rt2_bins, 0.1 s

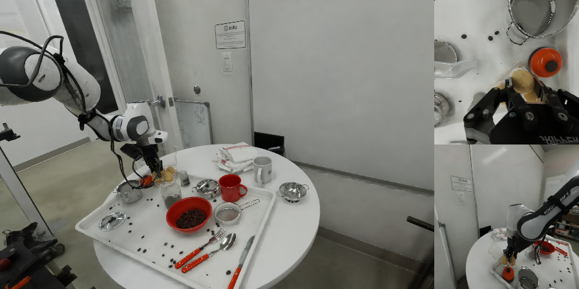R 678 234 68, 0 1 -100, 22 97 1, 40. Camera 137 -514 610, 73 52 -44, 53 -84 -11

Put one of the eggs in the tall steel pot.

0 127 128 139 128 127 128 255
